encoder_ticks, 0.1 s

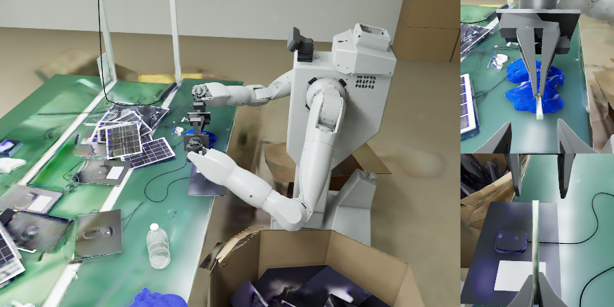R joints -46 -26 48 98 -23 -37 64, 533 116 159, -16 86 -49, 98 18 -1, 4. L joints 12 41 -2 -109 29 31 73, 524 196 189, 16 -95 -27, -99 -17 1, 35. Camera 178 1639 1114, 12 -82 -56, -99 -14 0
1522,1748,2593,3165,1784,1630,2776,4,2184,2519,2031,806,2374,2397,2883,35

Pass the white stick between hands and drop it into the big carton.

1522,1748,2594,3168,1785,1632,2775,0,2183,2515,2027,799,2369,2401,2871,34
